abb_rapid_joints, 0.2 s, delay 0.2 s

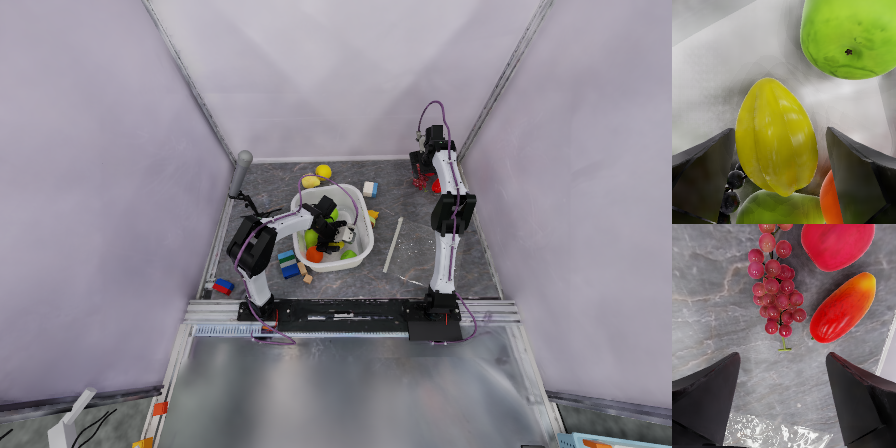R joints -2 138 137 -59 6 -11, 552 -345 126, 49 -12 -86, 9 -98 19, 77. L joints -36 105 66 -38 27 67, 264 54 35, -11 -50 -86, -96 27 -3, 77. Camera -165 11 957, 49 3 -87, 1 -100 -3
T_ROB_R: MoveAbsJ [-1.9,138.1,136.8,-59.1,6.1,-11.0], vmax, fine, tool0;
T_ROB_R: g_MoveTo 76.6;
T_ROB_L: MoveAbsJ [-35.6,105.1,66.4,-38.0,27.1,67.1], vmax, fine, tool0;
T_ROB_L: g_MoveTo 76.6;

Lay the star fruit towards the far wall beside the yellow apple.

T_ROB_R: g_MoveTo 76.3;
T_ROB_L: MoveAbsJ [-35.7,106.0,66.1,-36.2,27.0,65.5], vmax, fine, tool0;
T_ROB_L: g_MoveTo 75.5;
